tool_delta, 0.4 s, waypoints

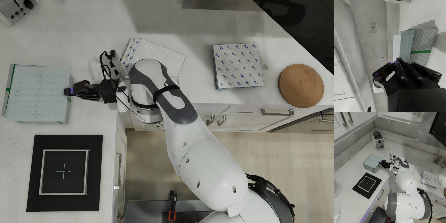R -258 826 257, -99 13 0, 13 99 -2, 3. Camera 990, 6 97 23, 100 -6 0

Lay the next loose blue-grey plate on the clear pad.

R330507447493501497497
